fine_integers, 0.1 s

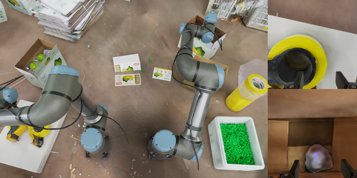R 775 -544 83, 5 -6 -100, -71 -71 1, 70. L 176 710 162, 0 0 -100, 100 -1 0, 54. Camera -231 -43 1269, 46 1 -89, 1 -100 -1
77532,-54400,8282,28697,-11864,1074,6986,17562,71004,16178,22326,22097,56,5433

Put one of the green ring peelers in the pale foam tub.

77729,-54361,9798,28652,-11801,1370,7027,17562,71003,16183,22312,22109,64,5368
